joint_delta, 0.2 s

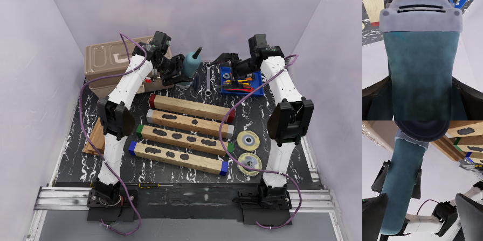R joints 6 117 115 -63 -46 81, 436 -110 261, 22 74 -64, -83 -21 -52, 91. L joints -24 131 140 -70 24 -118, 463 -2 242, 24 -56 -79, 96 4 27, 58. Camera -179 11 947, 51 2 -86, 1 -100 -2

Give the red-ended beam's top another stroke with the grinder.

R506520536467507604501 L500492488518593505460
